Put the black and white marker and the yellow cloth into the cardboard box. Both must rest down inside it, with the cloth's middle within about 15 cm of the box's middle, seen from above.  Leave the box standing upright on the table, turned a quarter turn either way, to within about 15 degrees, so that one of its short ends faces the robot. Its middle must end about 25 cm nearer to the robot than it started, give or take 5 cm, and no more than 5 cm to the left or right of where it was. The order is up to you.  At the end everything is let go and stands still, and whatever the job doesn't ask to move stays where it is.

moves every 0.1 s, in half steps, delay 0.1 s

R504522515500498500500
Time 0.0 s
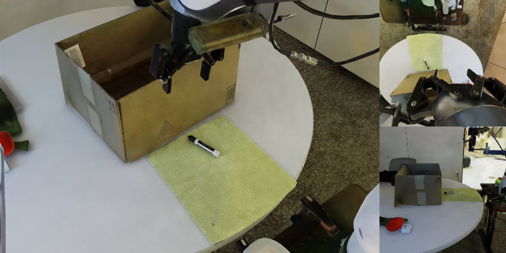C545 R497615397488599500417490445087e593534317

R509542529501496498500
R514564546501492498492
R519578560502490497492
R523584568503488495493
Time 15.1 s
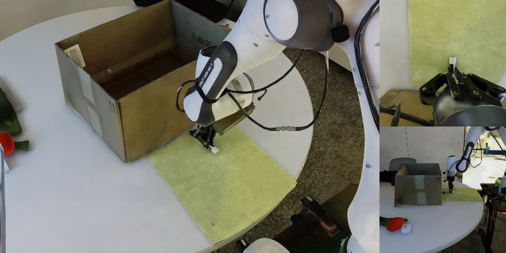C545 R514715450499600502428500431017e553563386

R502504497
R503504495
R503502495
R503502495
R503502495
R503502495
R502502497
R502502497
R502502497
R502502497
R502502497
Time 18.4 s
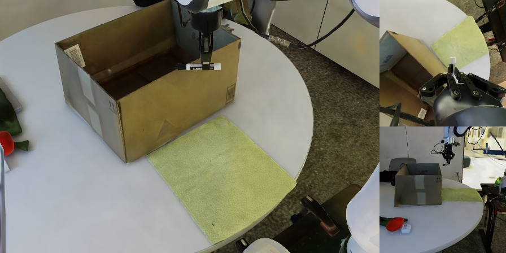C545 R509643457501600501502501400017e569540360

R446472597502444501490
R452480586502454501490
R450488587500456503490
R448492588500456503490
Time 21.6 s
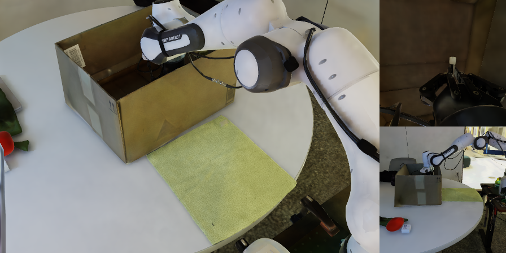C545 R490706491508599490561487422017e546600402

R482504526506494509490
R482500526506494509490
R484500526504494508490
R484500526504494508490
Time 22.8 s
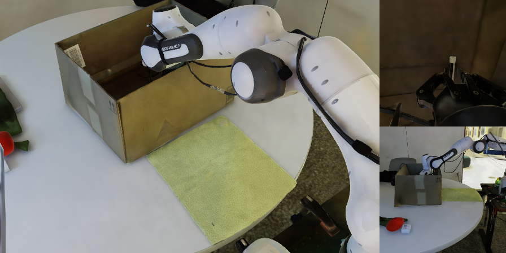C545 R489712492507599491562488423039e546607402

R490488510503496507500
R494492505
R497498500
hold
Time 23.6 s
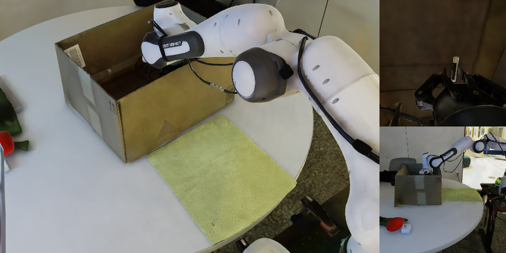C545 R488710495504600493564492424043e546606403

R500498493
R501496496
R501496496
R501496498
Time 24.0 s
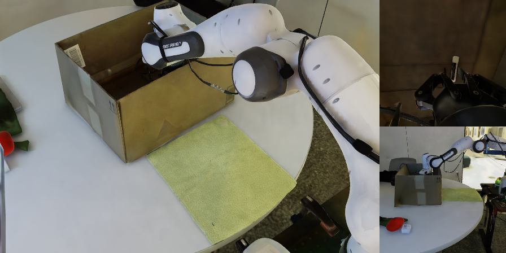C545 R488710494504600493564492424043e546606403

hold
hold
hold
hold
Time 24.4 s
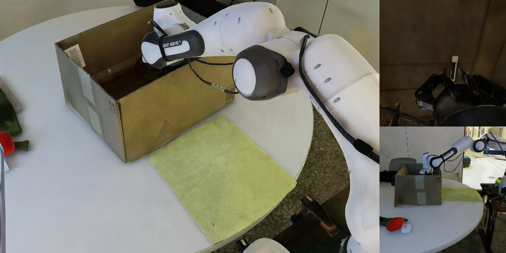C545 R488710494504600492564491424043e546605403

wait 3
R499474502501502498500
R499446502503504500500
R499402502504508501500
R501366498504510501500
R505342496504514501500
R508334489504516501500
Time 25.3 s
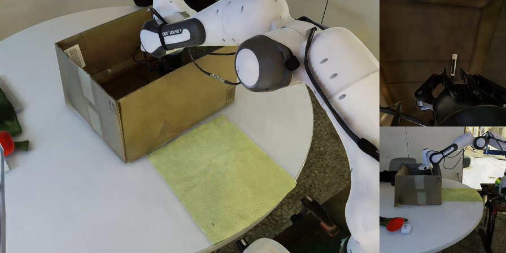C545 R486697496502600496563495423043e547597402

R513334482503516500500
R513338478501516498500
R514342470501518498500
R511346466501520498500
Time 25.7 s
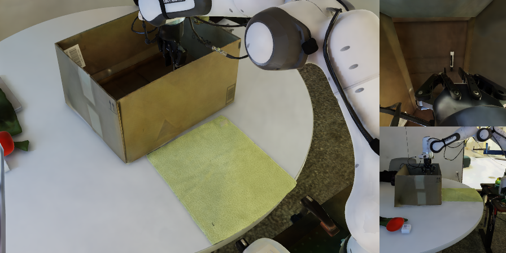C545 R486672497499600500559500419043e550582398

R512354445501526498500
R513360426500532500500
R513390406498534499500
R512416393497536498500
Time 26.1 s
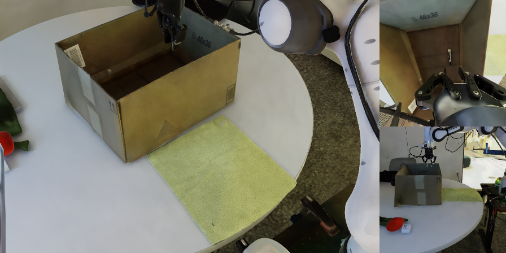C545 R486650493497600503550504413043e553569391

R514440387496536495500
R512464410498528496500
R512480410498528496505
R510488409500530497505
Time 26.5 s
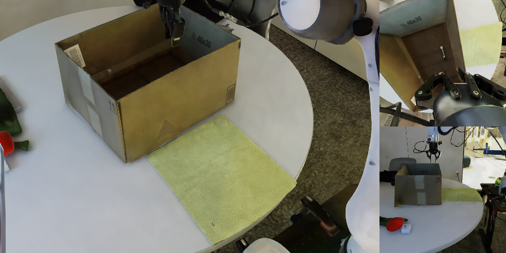C545 R488640480498600501537502407043e557556381

R508490403501534498500
R503490419501526498500
R504490415503528500500
R504492412503530500500
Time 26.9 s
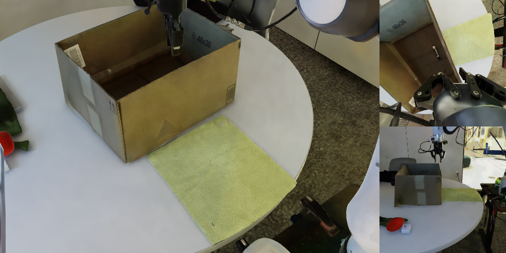C545 R489639468499600500524500403048e560549373

R505494403503534500500
R504494422501526498500
R503496419503528500500
R503498416503532500500
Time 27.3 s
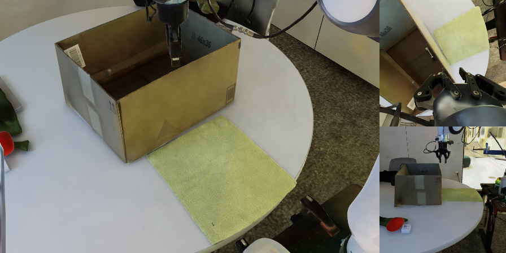C545 R490639455499600500511500401048e563543365

R501502408503536500500
R499500426503528500500
R497506424503530500505
R497512422503534500505
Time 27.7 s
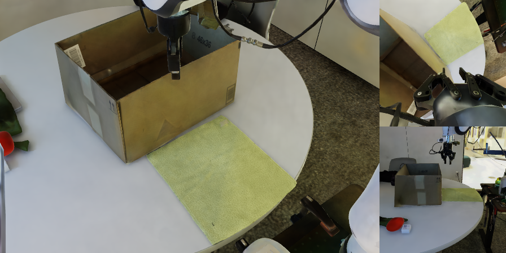C545 R491641444500600499497499400048e566540358

R495518421503536500500
R493530417503538500500
R493536417504540501500
R492536428504538501500
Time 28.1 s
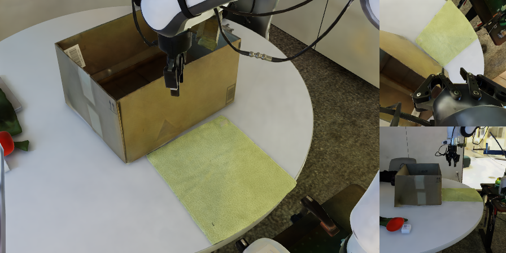C545 R492646432500600498480498402053e568537352

R493544434504540501500
R492550438504542501500
R489548446504538501500
R487558452502538501500
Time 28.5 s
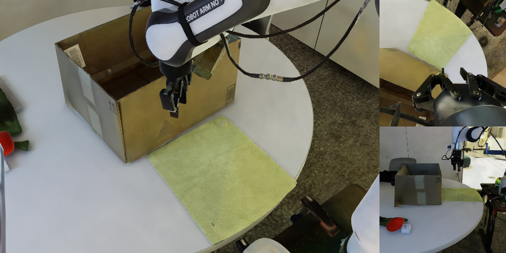C545 R492654422501600499461499408053e569536349

R485564455502538501500
R483564461503538500500
R481572465503538500500
R476580468503538500500
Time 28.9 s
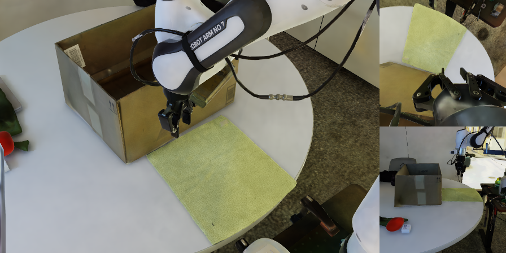C545 R494664415500600499445499417053e568536348

R474584472503536500500
R474588474503534500500
R475592477504534498500
R476594478504532498500
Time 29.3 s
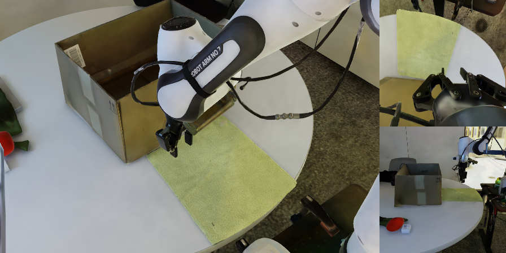C545 R494678408499600498428498430053e564538352

R475570487504522498500
R476572493504518498500
R477576498504516498500
R476580500504514498500
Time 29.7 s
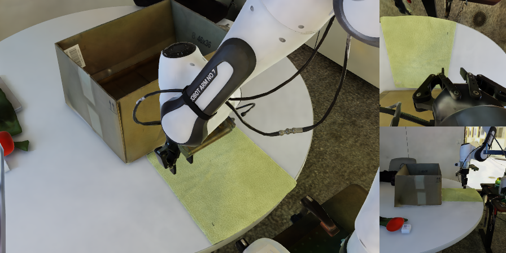C545 R494688405499600498421498439053e560541356

R476576500504510498500
R476570503504506498500
R474560506
R474550509
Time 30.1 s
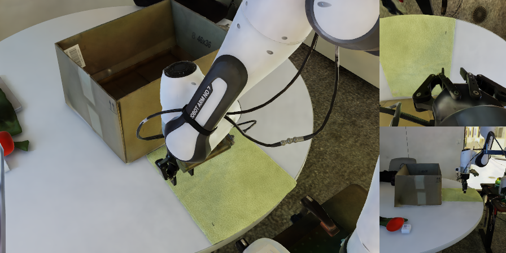C545 R494698404499600498417498444053e555545361

R473540510
R472534512
R471530514
R468528514504500498500
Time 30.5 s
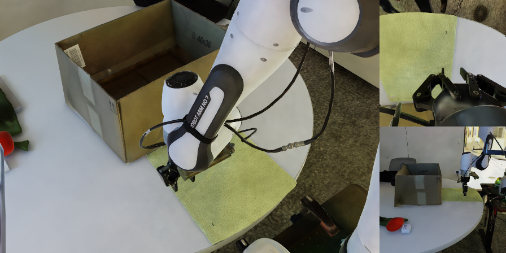C545 R495703403499600498417498444053e552547364

R468528514
R468528514
R468524514
R468520514
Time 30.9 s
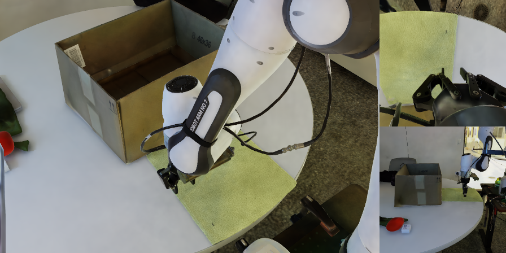C545 R495706403499600498416499445053e550549365

R468514514
R468512514
R468510514
R468508514
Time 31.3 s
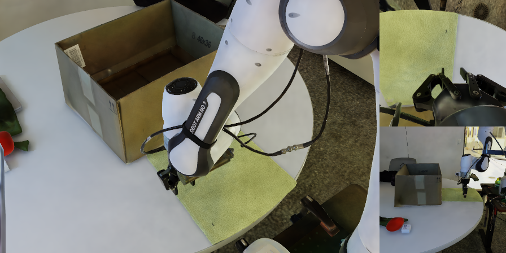C545 R494707403499600498416499445053e549550366

R472508512
R481508509
R491506506
hold
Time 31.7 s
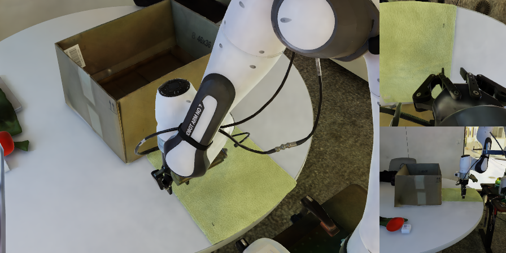C545 R490708404499600500417500444053e547551367

R504498501
R507494497
R505494496
R505494496
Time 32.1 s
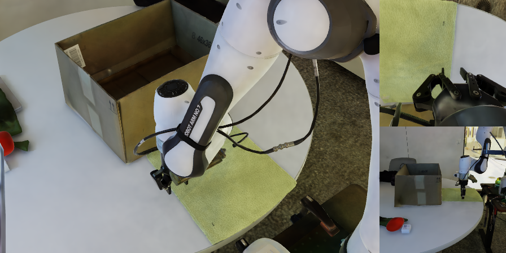C545 R490709405500600500417500444053e547552367

R504492498
R502492497
R502492497
R501492498
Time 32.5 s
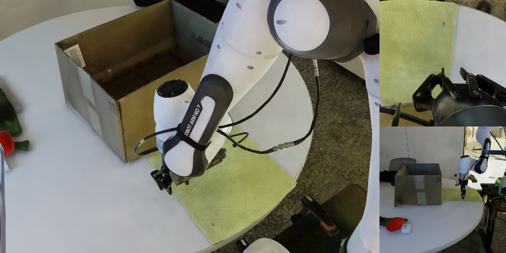C545 R490709405500600500417500444053e547552367

R502494497
R502496497
R502498497
R503500495
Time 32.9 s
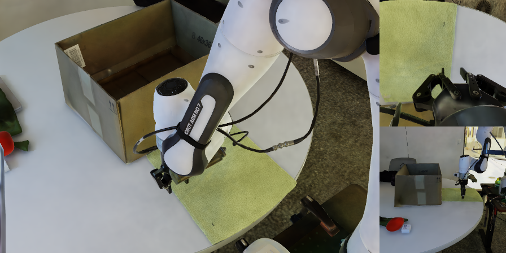C545 R490708405500600500417500444053e547552367

R503502495
R503502495
hold
hold
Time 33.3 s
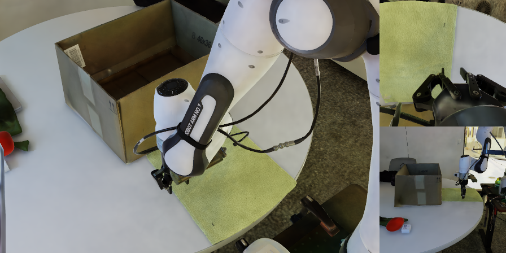C545 R491708405501600500417500444053e547552367

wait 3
R500510500
R500526500
R500536500
R499546502
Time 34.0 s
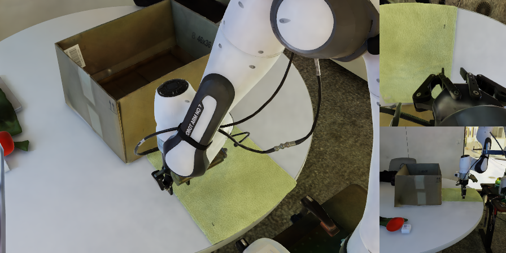C545 R491709404501600500417500444053e547552367

R497544505
R495542507
R493534510
R492530511
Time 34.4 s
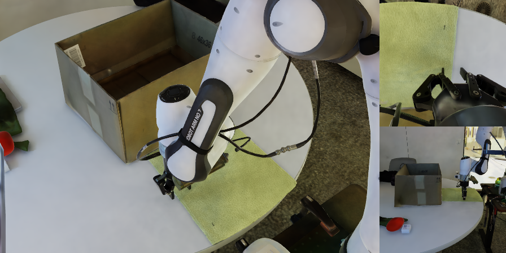C545 R492712403501600499417500444053e546553368

R491528513
R491526513
R490528515503498502460
R488528514503498502460
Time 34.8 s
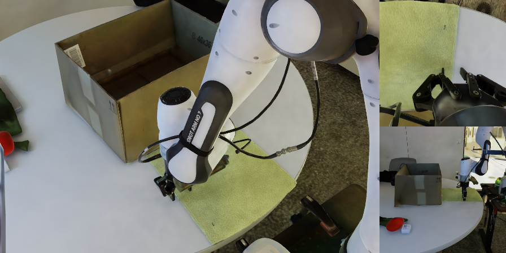C545 R492714403501600499417500444051e545554369

R488526514502500501460
R491524513503500500461
R490522515503500500471
R487520515503500500482
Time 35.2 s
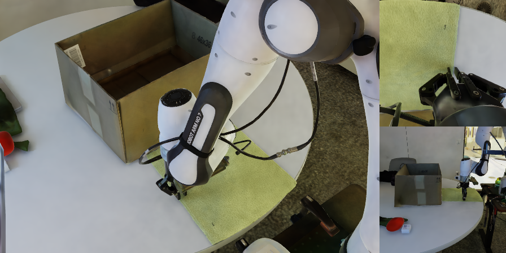C545 R493714402501600499417500444009e544555370

R487520515502500501492
R488518514
R491516509
R495510507
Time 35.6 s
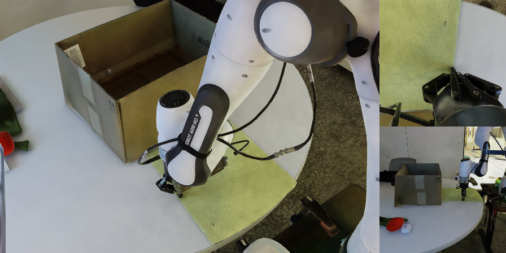C545 R491716404500600499417500444001e543556370

R499504502
hold
hold
hold
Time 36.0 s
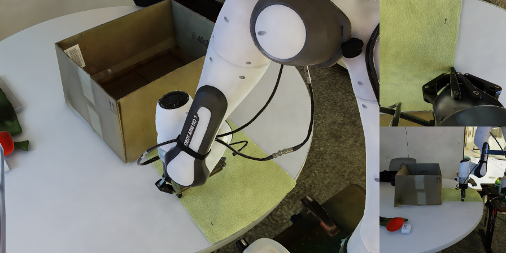C545 R491717405500600499417500444001e543557371

R508496499
R514480500
R524448500
R536416501
R550380501
R561352497
R566336493
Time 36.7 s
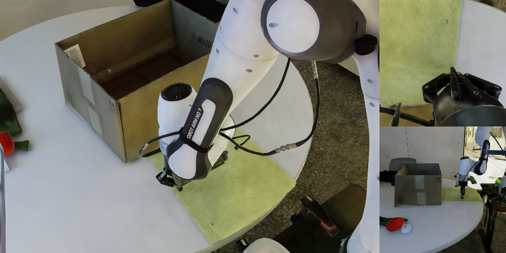C545 R492710407499600501416500445001e547553368

R556372486
R555374480
R552374478496496499500
R553364481494496498500
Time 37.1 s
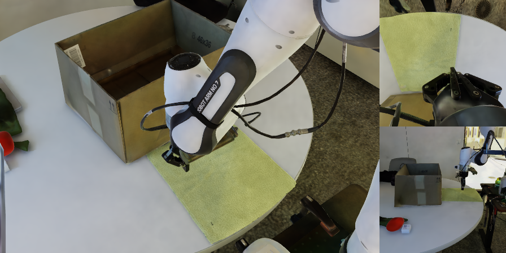C545 R497692409500600502416501446001e559542359

R553350484496496499500
R553342484496496499500
R552348483494494501500
R551358480494494501500
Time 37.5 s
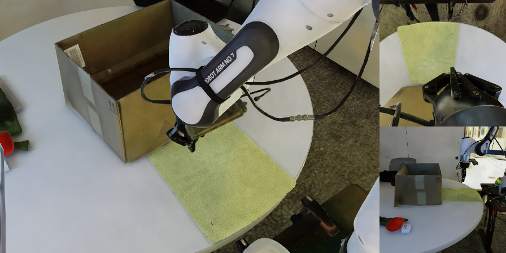C545 R501673411500600503416502446001e569536347

R545384478494494501500
R539406479494494501500
R529440479492496501500
R522470479492496501500
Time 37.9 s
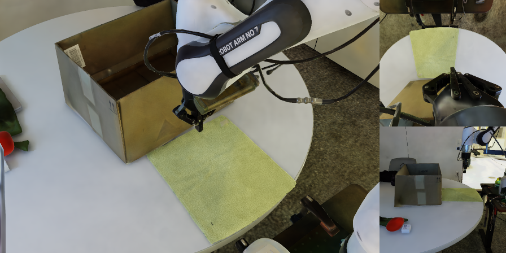C545 R505656411501600504416503446001e578533337

R517492480492496501500
R514502480492494501500
R500500500500500500500
R500500500
hold
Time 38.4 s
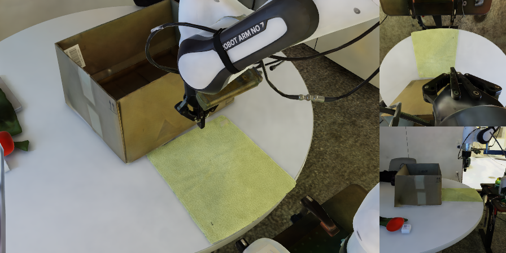C545 R506654411501600504416503446001e580533335

hold
hold
hold
hold
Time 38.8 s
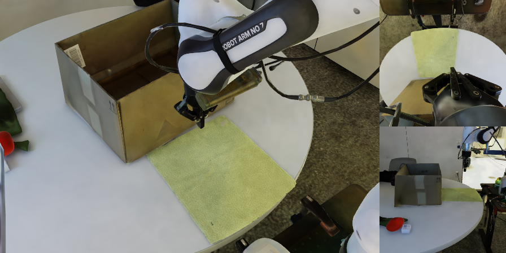C545 R506654411501600504416503446001e580533335

hold
hold
hold
hold
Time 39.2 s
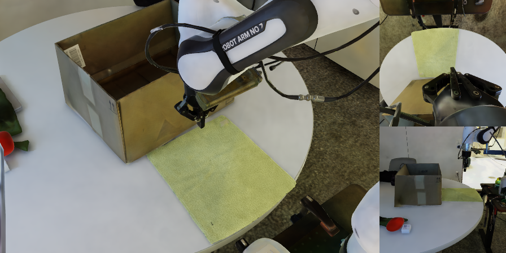C545 R506654411501600505416503446001e580533334

R492520494497500500514
R483542490497500500508
R472568488497500500519
R464588485496502502510
